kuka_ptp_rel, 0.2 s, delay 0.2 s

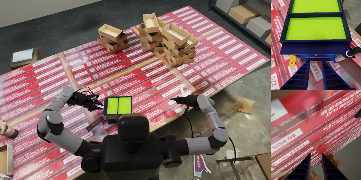R joints -1 -92 -5 -93 47 -56 -106, 421 -350 102, 42 57 -70, -23 82 53, 28. L joints 35 138 22 -90 4 -68 18, 365 204 162, -3 -75 -66, -100 4 0, 28. Camera -200 -37 1220, 55 -1 -83, -6 -100 -3

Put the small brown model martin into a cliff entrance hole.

R: PTP_REL {A1 4.60, A2 0.84, A3 -4.24, A4 0.76, A5 2.19, A6 0.12, A7 -4.35}
R: GRIP(28.3)
L: PTP_REL {A1 0.00, A2 0.00, A3 0.00, A4 -0.05, A5 0.00, A6 0.03, A7 0.05}
L: GRIP(28.0)
